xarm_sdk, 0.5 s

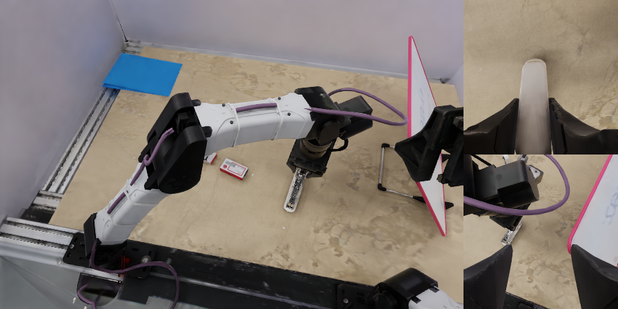R 175 -229 359, 85 30 -43, 34 -94 0, 62. L 264 -104 87, 34 -8 -94, -24 -97 -1, 29. Camera -123 1 711, 54 10 -84, 18 -98 0
right.set_servo_cartesian([175.2, -229.3, 359.0, 180.0, -64.6, 19.7])
right.set_gripper_position(585)
left.set_servo_cartesian([264.4, -104.4, 87.2, -179.6, -20.5, -13.8])
left.set_gripper_position(274)

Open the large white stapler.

right.set_servo_cartesian([175.3, -229.3, 358.9, 180.1, -64.6, 19.6])
right.set_gripper_position(594)
left.set_servo_cartesian([268.6, -91.7, 85.7, -179.3, -6.4, -13.1])
left.set_gripper_position(215)
